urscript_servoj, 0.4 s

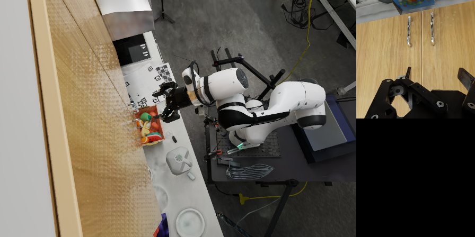R joints -4 -37 8 -117 6 140 1, 521 71 727, 85 7 -51, -8 100 1, 87. Camera 425 383 1474, 0 -33 -94, -100 -1 0
servoj([-0.0644, -0.6403, 0.1412, -2.0472, 0.1051, 2.4451, 0.0182])
rq_move(2)

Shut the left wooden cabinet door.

halt
